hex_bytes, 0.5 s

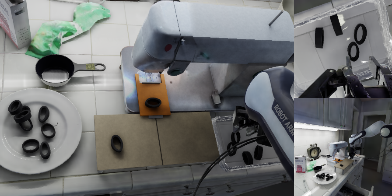R 424 653 269, -2 100 0, -99 -2 15, 36. Camera 709, 22 87 44, 97 -25 0

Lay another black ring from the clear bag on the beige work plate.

7FF7FB8127F87FA7EC975
